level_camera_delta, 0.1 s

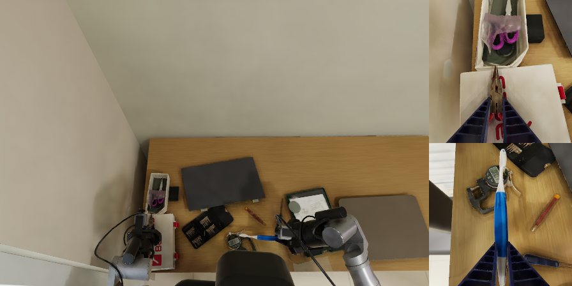R 234 1196 196, -62 79 4, 5 -1 100, 14. L -264 1228 246, 1 76 65, 100 0 -1, 18. Camera 1297, 0 89 45, 100 0 0

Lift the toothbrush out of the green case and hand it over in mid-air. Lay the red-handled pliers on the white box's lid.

R500500500500500500486 L501501499499500500513
